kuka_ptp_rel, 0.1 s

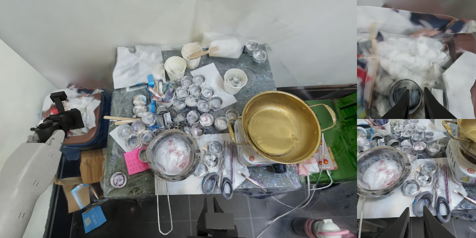R joints 37 -35 10 140 -40 -31 -38, 365 -222 117, 84 1 -54, 1 -100 0, 16. L joints 10 11 -11 -73 30 37 -23, 673 264 -122, 64 13 -75, 20 -98 0, 17. Camera 366 -172 600, 37 5 -93, 3 -100 -4

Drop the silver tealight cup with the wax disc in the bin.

R: GRIP(16.5)
L: PTP_REL {A1 -1.23, A2 -0.02, A3 0.18, A4 -3.10, A5 -0.08, A6 0.44, A7 -0.99}
L: GRIP(18.1)
